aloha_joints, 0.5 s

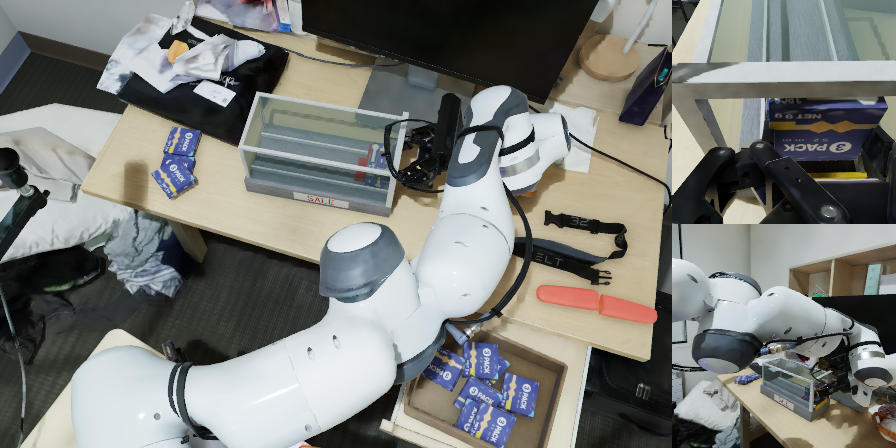R joints -43 85 49 -47 -3 92 61, 671 -71 101, -15 81 -56, 98 18 0, 65. Camera 49 -212 1122, 39 17 -90, 40 -92 0
[-0.754, 1.476, 0.850, -0.825, -0.054, 1.605, 1.067, 0.74]

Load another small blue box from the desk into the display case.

[-0.729, 1.483, 0.790, -0.816, -0.011, 1.631, 1.037, 0.74]
